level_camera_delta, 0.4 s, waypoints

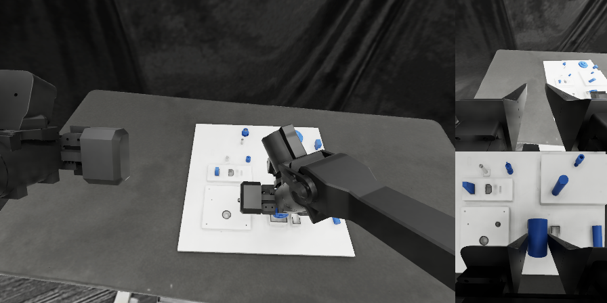R 127 489 244, 1 94 35, 100 0 -2, 30. L -198 263 223, 6 63 77, 100 -1 -7, 30. Camera 547, 2 78 62, 100 -2 0

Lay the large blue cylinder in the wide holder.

R500506500500499501494 L500501500500500500499
